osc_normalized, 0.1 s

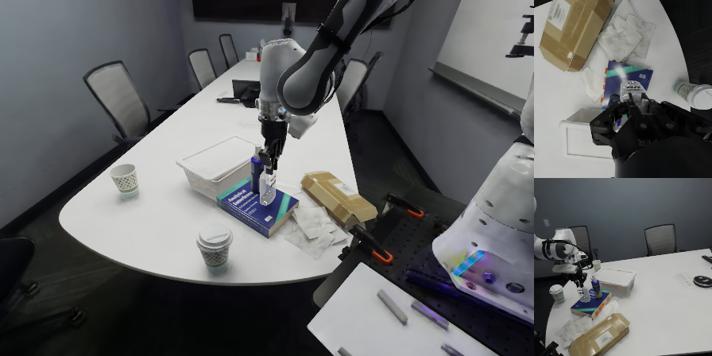R 513 80 202, 0 0 -100, -31 95 0, 25. Camera 90 546 607, 56 -59 -57, -71 -71 4

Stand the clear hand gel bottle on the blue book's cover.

[-0.003, 0.010, -0.012, -0.003, 0.006, 0.007, 1.00]
